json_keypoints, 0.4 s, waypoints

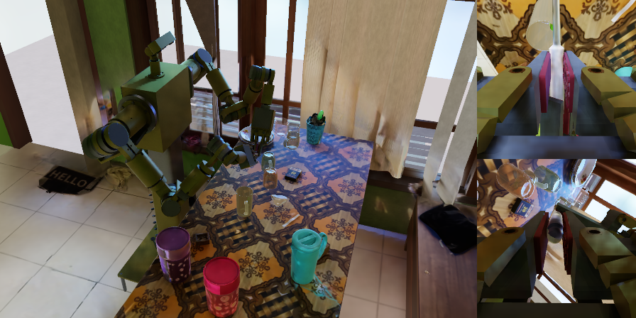R 452 -2 310, 0 87 -50, -50 43 75, 12. L 451 42 297, 0 -50 -87, 100 -1 0, 10. Camera 909 -1476 1345, -28 78 -56, 94 34 0
{"right": {"points": [452.0, -105.5, 370.1, 459.6, -8.5, 298.0, 443.8, 5.2, 321.8]}, "left": {"points": [451.7, 101.7, 400.8, 466.5, 42.0, 296.6, 436.2, 42.2, 296.6]}}

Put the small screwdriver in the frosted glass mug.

{"right": {"points": [452.0, -105.4, 370.1, 457.4, -6.5, 301.5, 446.1, 3.3, 318.4]}, "left": {"points": [452.0, 102.3, 400.9, 477.6, 41.9, 297.0, 425.1, 42.2, 297.2]}}
